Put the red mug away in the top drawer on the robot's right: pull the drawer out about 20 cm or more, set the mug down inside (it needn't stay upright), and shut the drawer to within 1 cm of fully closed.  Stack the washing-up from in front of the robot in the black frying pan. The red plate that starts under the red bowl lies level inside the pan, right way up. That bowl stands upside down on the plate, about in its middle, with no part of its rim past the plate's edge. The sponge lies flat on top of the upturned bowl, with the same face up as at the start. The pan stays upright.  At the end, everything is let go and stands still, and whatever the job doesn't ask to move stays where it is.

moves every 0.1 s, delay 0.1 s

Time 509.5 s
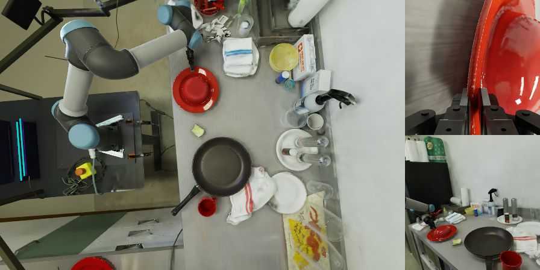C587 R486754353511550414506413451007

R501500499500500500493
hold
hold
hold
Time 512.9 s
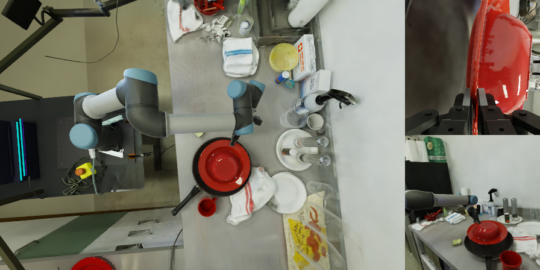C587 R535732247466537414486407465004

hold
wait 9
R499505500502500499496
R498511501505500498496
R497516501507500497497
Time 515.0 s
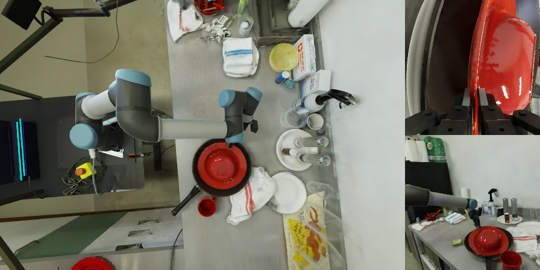C587 R534742245470557423479418447010

R499503499512500496506
R499503500513500495513
R500503500513500495505
R500504501513500495505
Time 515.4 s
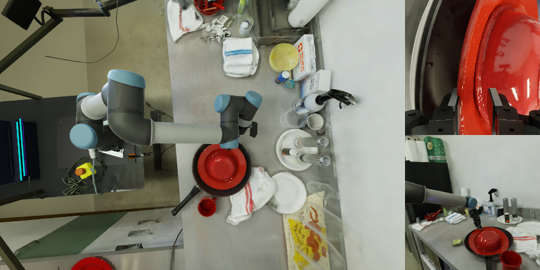C587 R533743245474569433475428435024

R500505502512501495500
R501502504511501496500
R502498505509500497500
R504489510506500498500
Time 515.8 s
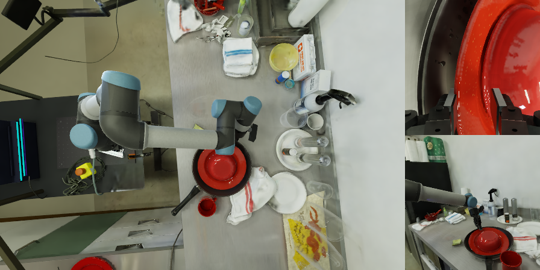C587 R533744245478580444470440426027

R505482513
R507473519500500500540
R509468523500500500540
R507477518500500500539
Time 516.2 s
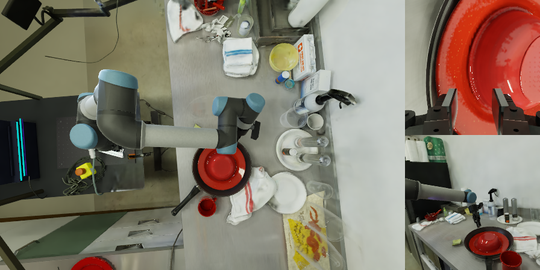C587 R535736250478582446470442424036

R504492509501500500526
R500503503500500500513
R501504503
R500503502
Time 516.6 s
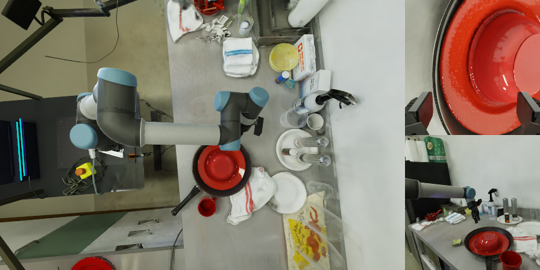C587 R537732252479582447469442424068

R500503502
R500503502
R500502502
R500502501
hold
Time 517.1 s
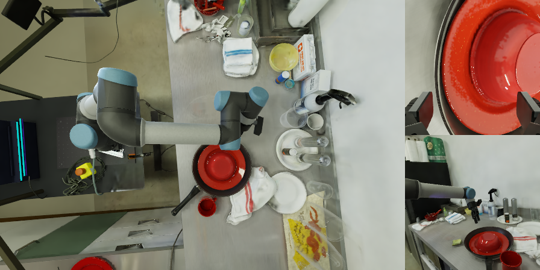C587 R537732253479582447469443424068

hold
R497502500501500500500
R490505501504502499500
R479508502508504496500
R468510503513507494500
R459511505516509492500
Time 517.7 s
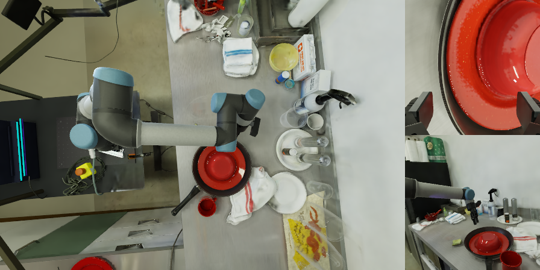C587 R532735254479586453465448422068

R453512508518510491500
R448513511518510489500
R446512515518509489500
R446511517518509489500
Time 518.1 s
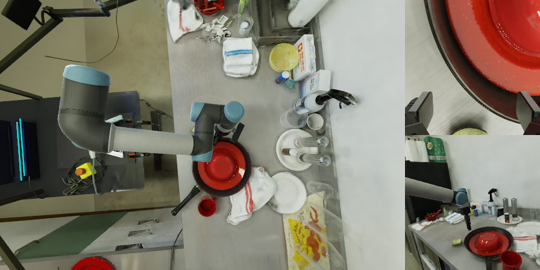C587 R515741258486596475451471418068

R450509518517508489500
R457508517514506490500
R467505514511504492500
R479502509507503495500
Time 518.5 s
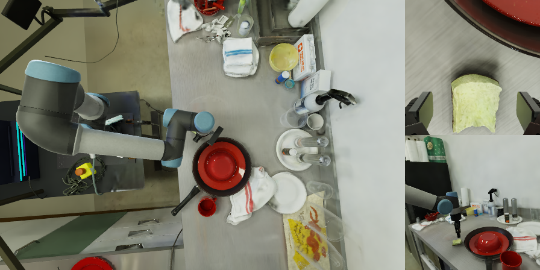C587 R497745265497600496442495419068

R491500503503502498500
R498499500
R500498498
R500498499
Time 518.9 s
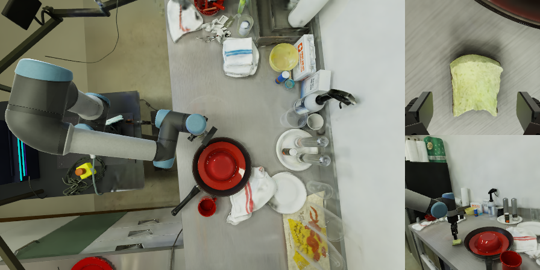C587 R493746267499600500440500420068

R500498499
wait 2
R500505499
R500511499
R501516499500501500500
R500516499
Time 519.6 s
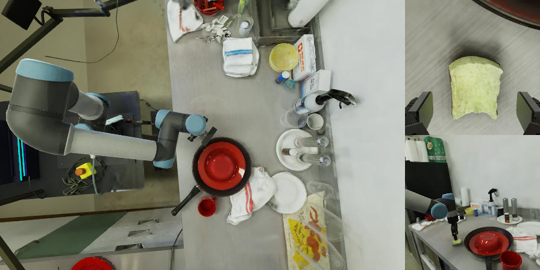C587 R494747267500600500440500420068

R500517499
R499518499
R500518499
R499518499
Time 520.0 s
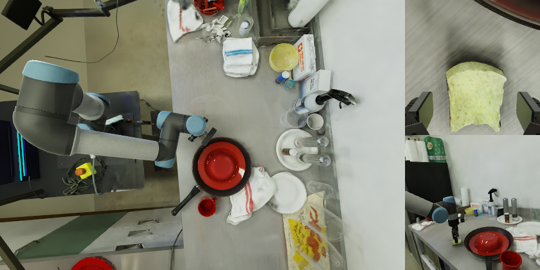C587 R494753267500600500439500421068

R500514500
R499511500
R500506500
R499505500
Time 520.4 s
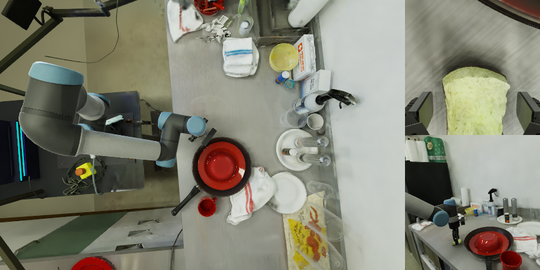C587 R494757267500600500439500421068

R500503500
R500503500
R500503500500501500460
R500503500500501500460
